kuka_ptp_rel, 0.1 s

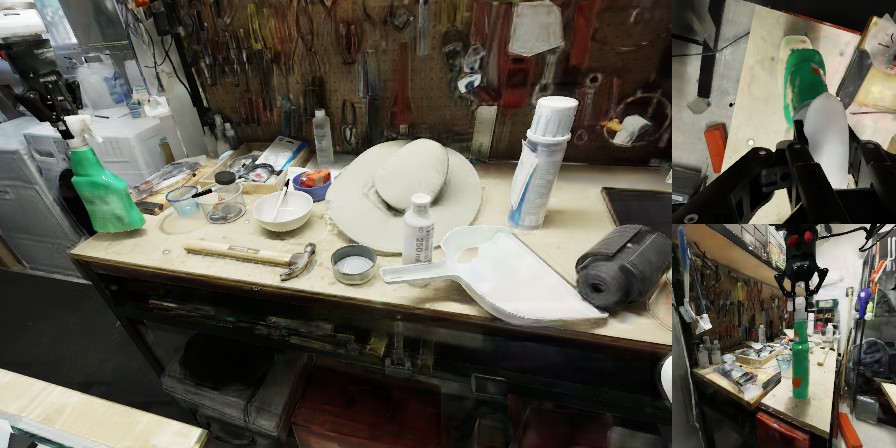R joints -4 -16 17 -126 3 110 85, 460 113 260, -1 0 -100, 96 26 -2, 27. Camera -18 -612 441, 78 28 -57, 28 -96 -8

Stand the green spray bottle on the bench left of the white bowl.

PTP_REL {A1 0.06, A2 0.18, A3 0.14, A4 -0.39, A5 0.00, A6 0.57, A7 0.18}
GRIP(0.3)
